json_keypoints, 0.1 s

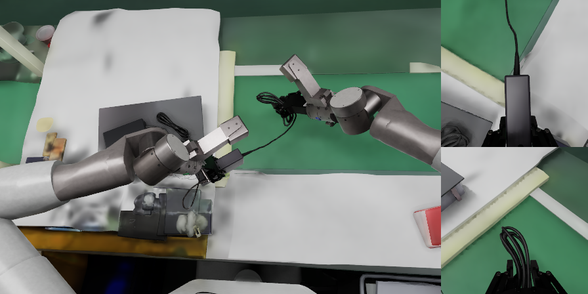R 556 -90 123, 49 51 -71, 72 -70 -1, 25. L 346 82 150, 19 -31 -93, -85 -52 0, 32. Camera 148 -1 832, 35 11 -93, 4 -99 -10
{"right": {"points": [497.8, -150.9, 208.3, 540.5, -74.4, 123.3, 572.5, -105.5, 123.0]}, "left": {"points": [323.0, 119.0, 261.4, 324.1, 68.3, 149.6, 368.4, 95.5, 149.8]}}

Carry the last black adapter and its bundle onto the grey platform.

{"right": {"points": [499.0, -110.7, 240.8, 548.8, -41.1, 156.2, 563.6, -54.5, 156.2]}, "left": {"points": [349.2, 163.9, 293.3, 363.4, 120.3, 182.0, 380.5, 130.7, 181.9]}}
